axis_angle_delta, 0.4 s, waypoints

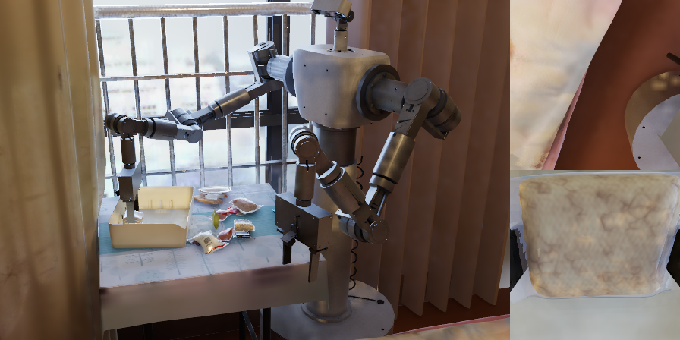R 627 -306 41, 0 0 -100, -55 -84 0, 70. L 487 422 136, 2 -2 -100, 1 -100 2, 94. Camera 1296 1410 860, -53 -78 -34, -83 56 0

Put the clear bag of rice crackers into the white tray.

right position: 0.0 0.0 -1.2; rotation: 0.09 0.86 0.51 0.3; gripper: 6.7
left position: 0.0 0.0 0.0; rotation: -0.53 -0.41 -0.74 0.1
